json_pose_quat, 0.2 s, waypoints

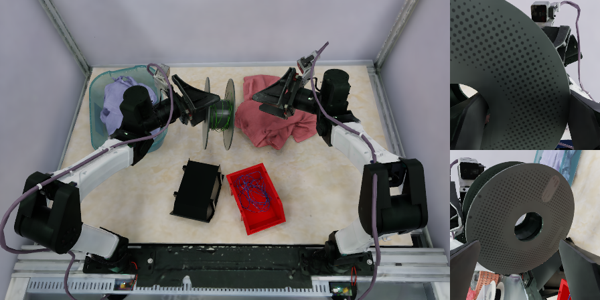R 372 -98 265, 45 89 -10, 33 -27 -91, 87. L 347 32 290, 55 -83 -2, -25 -19 95, 77. Camera -166 -35 942, 49 4 -87, 1 -100 -4
{"right": {"position": [0.372, -0.098, 0.265], "rotation": [0.606, -0.740, 0.017, -0.292], "gripper": 0.087}, "left": {"position": [0.347, 0.032, 0.290], "rotation": [0.631, 0.708, 0.094, 0.305], "gripper": 0.077}}

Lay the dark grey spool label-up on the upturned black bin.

{"right": {"position": [0.377, -0.085, 0.264], "rotation": [0.608, -0.738, 0.019, -0.292], "gripper": 0.088}, "left": {"position": [0.342, 0.040, 0.343], "rotation": [0.686, 0.636, 0.101, 0.338], "gripper": 0.036}}
